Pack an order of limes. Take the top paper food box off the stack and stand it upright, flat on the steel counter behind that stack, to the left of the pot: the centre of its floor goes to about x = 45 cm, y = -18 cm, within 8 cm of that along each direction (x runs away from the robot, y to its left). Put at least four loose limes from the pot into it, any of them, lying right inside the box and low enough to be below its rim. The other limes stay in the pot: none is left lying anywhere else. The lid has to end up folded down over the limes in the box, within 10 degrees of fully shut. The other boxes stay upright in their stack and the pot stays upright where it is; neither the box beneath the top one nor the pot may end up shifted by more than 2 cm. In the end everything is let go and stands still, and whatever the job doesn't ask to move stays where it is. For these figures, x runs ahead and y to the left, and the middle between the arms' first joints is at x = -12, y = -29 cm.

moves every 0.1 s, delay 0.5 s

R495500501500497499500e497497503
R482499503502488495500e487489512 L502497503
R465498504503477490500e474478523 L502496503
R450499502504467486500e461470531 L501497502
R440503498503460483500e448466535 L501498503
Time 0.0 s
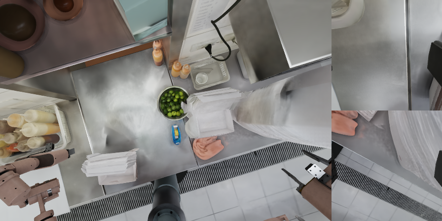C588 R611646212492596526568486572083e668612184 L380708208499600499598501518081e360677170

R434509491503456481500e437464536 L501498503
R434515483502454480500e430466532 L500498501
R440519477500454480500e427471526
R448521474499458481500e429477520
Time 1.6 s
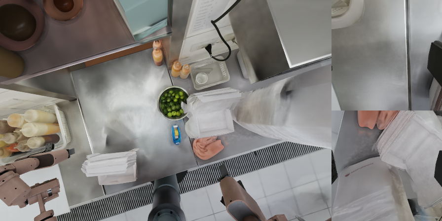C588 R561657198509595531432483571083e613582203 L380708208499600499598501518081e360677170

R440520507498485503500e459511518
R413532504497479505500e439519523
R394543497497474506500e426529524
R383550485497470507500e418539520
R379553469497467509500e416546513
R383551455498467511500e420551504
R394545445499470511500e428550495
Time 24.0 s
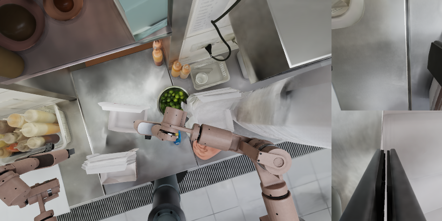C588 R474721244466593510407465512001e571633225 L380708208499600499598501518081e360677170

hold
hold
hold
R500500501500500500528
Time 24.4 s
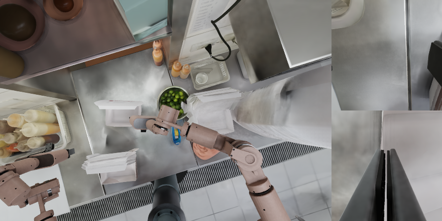C588 R466735251463592515408462503001e564642222 L380708208499600499598501518081e360677170

R500500501500500500528
R500500500500500500513
hold
hold
hold
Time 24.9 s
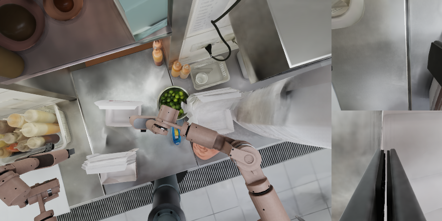C588 R466736251463591515408462503015e564643222 L380708208499600499598501518081e360677170

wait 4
R507492501500501499500e503491501
R526471505501504494500e509469503
R550445508502508488500e516443501
R570428510503512484500e522426496
R579423507505515483500e525422489
R574431503506514485500e523432485
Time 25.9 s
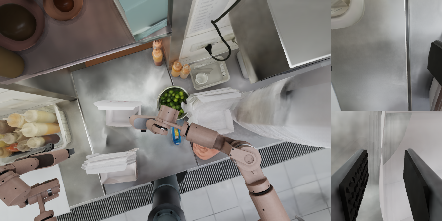C588 R467735251463592516407462503028e565638222 L380708208499600499598501518081e360677170

R550453501505509490500e516455487
R521479502502504496500e507481493
R505495501
hold
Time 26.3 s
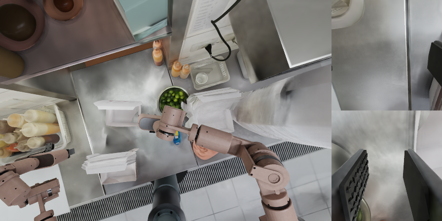C588 R493710252486597522403482519028e571619221 L380708208499600499598501518081e360677170

hold
hold
R501504504499503500500e499504502
R506516513496513501500e497517507
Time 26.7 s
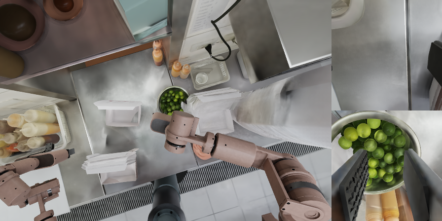C588 R506698253497596527404489526028e576604218 L380708208499600499598501518081e360677170

R515531522492525502500e495533513
R524545525489533501500e494544515
R529551521488534499500e493548513
R529548513489529498500e494543509
R520533505492519499500e496529505
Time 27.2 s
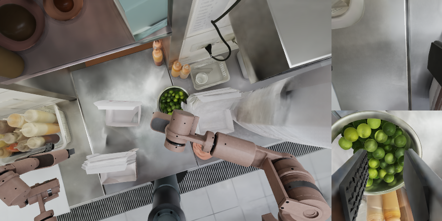C588 R506700255498597525407489534028e575608219 L380708208499600499598501518081e360677170

R508515500497508499500e499513502
R502504499
hold
hold
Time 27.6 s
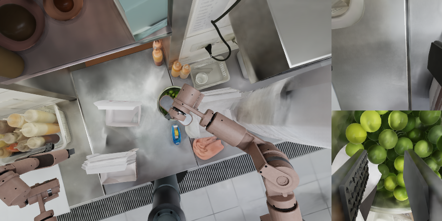C588 R518718264506599509432498573028e573622223 L380708208499600499598501518081e360677170

hold
R500505501e499504500
R500514502e498509501
R500516502e497510501
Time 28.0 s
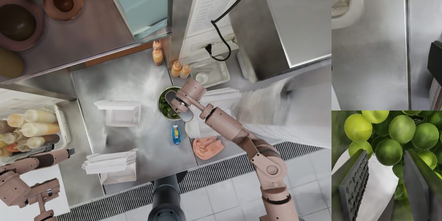C588 R520722264507600505437501578028e572628224 L380708208499600499598501518081e360677170

R500509501e498506500
R500503500
hold
hold
hold
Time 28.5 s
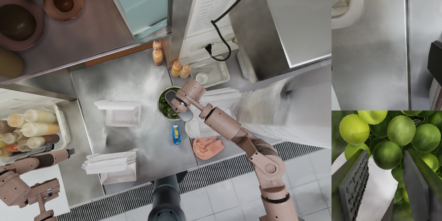C588 R519726265507600505437500578028e572629225 L380708208499600499598501518081e360677170

R500500500500500500482
R500500500500500500482
R500500500500500500489
R500500500500500500489
R500500500500500500489
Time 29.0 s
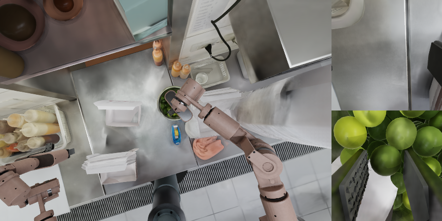C588 R520727265507600505438501578028e572630225 L380708208499600499598501518081e360677170

R500494500
R500488499
R500489499
R500494501
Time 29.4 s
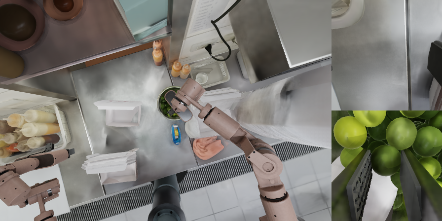C588 R520727265507600505437501578023e572630225 L380708208499600499598501518081e360677170

hold
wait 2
R499498499501498500490e500498500
R495493498504495499490e500491499
R491486498509490498490e500483497
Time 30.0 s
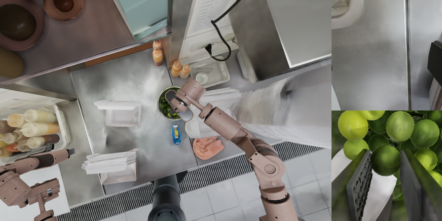C588 R520724265508600506438500578023e572628224 L380708208499600499598501518081e360677170

R488480496513486497490e501475495
R487477493515483497490e501471493
R487476489515481497490e501469492
R489478486514482497490e501470491
R492481486512484497490e501474491
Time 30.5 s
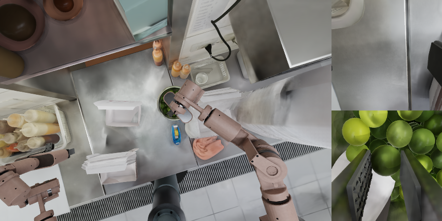C588 R518722264508599509433498575023e572626224 L380708208499600499598501518081e360677170

R495486487509486498490e502479492
R498492492505491499490e502486495
R500497497502497500490e501494498
hold
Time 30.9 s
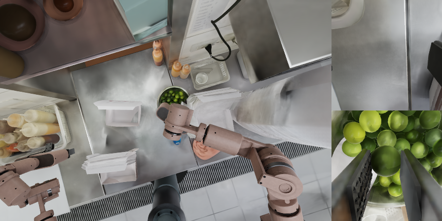C588 R513713260507595531418488555023e573615221 L380708208499600499598501518081e360677170

hold
hold
hold
R488503500500498501490e496506501
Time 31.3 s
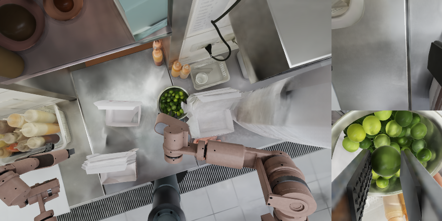C588 R511709255503591542409485540023e573608219 L380708208499600499598501518081e360677170

R459512499498492506490e489523506
R426524496496487512490e482544510
R403532493495485517490e475563509
R397538491495485519490e472576504
R407543491495489518490e472581496
R425548491494493516490e474579488
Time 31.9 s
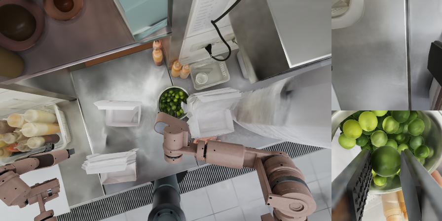C588 R505710256498591542408482535023e571614219 L380708208499600499598501518081e360677170

R447550492495496512490e478568483
R468546492495498507490e483553482
R483532493496500503490e489533487
R493515495e495513494
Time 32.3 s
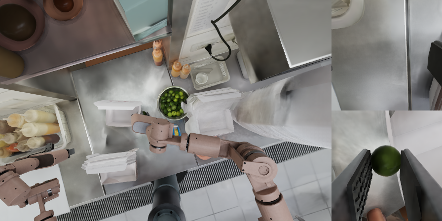C588 R465723256467588534410460517022e562637220 L380708208499600499598501518081e360677170

R498504497
hold
hold
hold
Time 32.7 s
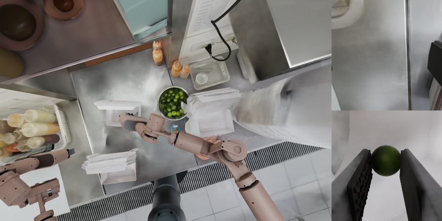C588 R450739254456585528414451515022e555658216 L380708208499600499598501518081e360677170

R500500500500500500514
R500500500500500500507
hold
hold
hold
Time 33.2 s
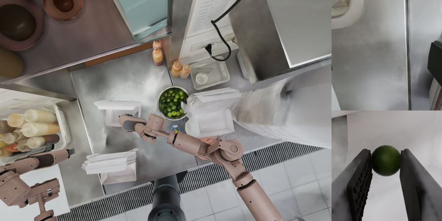C588 R449741253456586527415451516022e554661214 L380708208499600499598501518081e360677170

hold
hold
hold
hold
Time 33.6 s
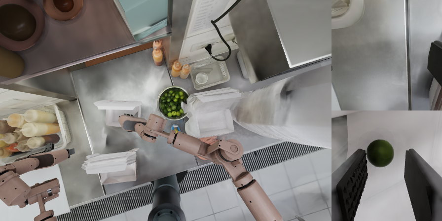C588 R449741253456586527415451516030e554661215 L380708208499600499598501518081e360677170

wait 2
R502496500e502496502
R506483500500501499500e504484506
R514467501500503497500e505466510
R524455501499504494500e507448511
R537449501500506490500e509435509
R551446501500510488500e511427504
R564446500501513486500e514423498
R574447501502515484500e516424491
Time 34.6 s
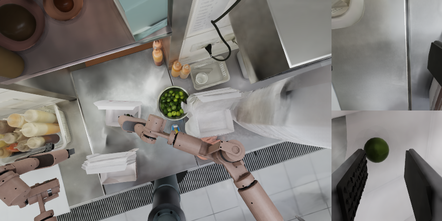C588 R451734252458586527414452519030e555653216 L380708208499600499598501518081e360677170

R576450501503516485500e515429485
R571456500503516487500e515439483
R558465500503514489500e511454483
R536477500502509494500e507473488
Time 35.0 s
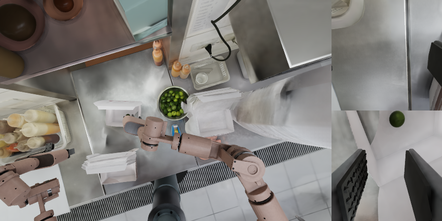C588 R467717250473592529411464530030e558631218 L380708208499600499598501518081e360677170

R514490500501503498500e504489495
R503497500
hold
hold
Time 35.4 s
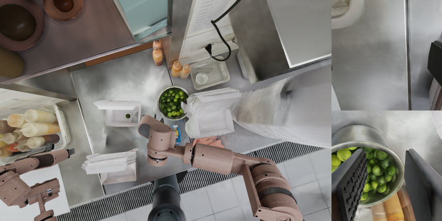C588 R496699250499594534415481549030e564606214 L380708208499600499598501518081e360677170

hold
R502508509500502502500e505506506
R508529529500508508500e518521519
R518554548499514514500e533539532
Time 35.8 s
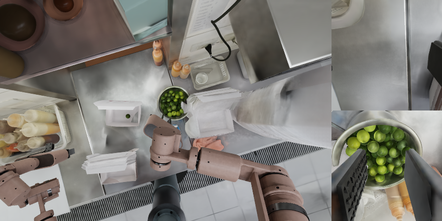C588 R502695250504593536417483553030e567602213 L380708208499600499598501518081e360677170

R530571554498517515500e543551535
R535572545498516512500e541552528
R528553526498510508500e529537517
R514525509499504503500e514516507
R505507502
hold
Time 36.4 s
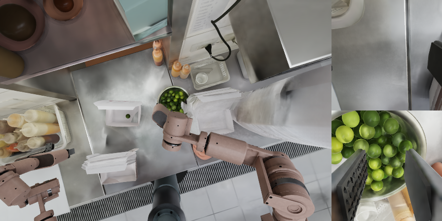C588 R508713266494593535432471567030e575611220 L380708208499600499598501518081e360677170

hold
hold
hold
R499504501e498503500
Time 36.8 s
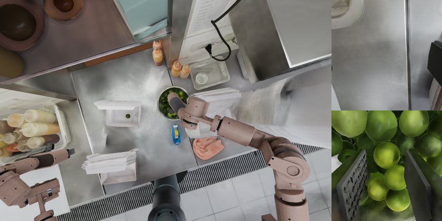C588 R516726274492593535440468573030e585622226 L380708208499600499598501518081e360677170

R496511502e495508501
R496513502e494510501
R498508500e497506501
R500503500
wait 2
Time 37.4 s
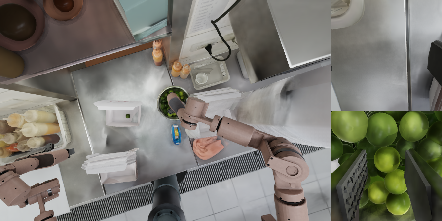C588 R515727273492593535440468573030e584623226 L380708208499600499598501518081e360677170

hold
hold
hold
hold
